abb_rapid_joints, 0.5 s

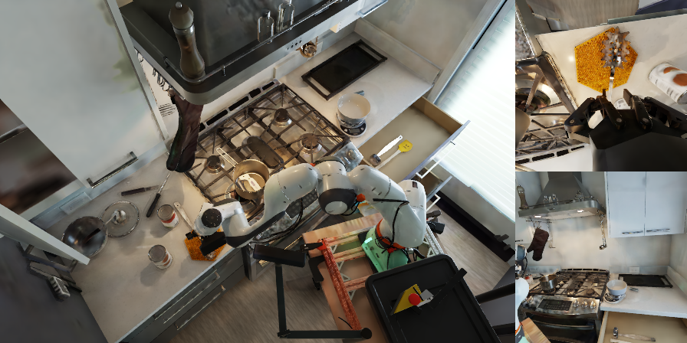R joints 61 52 19 -79 -40 141 81, 228 769 93, 25 23 -94, -33 93 14, 45. Camera -319 645 1517, 48 -12 -87, -25 -97 0
MoveAbsJ [61.3,51.5,18.6,-78.5,-40.3,140.8,80.5], vmax, fine, tool0;
g_MoveTo 44.5;

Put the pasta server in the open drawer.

MoveAbsJ [62.3,57.8,17.5,-72.8,-41.1,141.7,80.6], vmax, fine, tool0;
g_MoveTo 44.3;
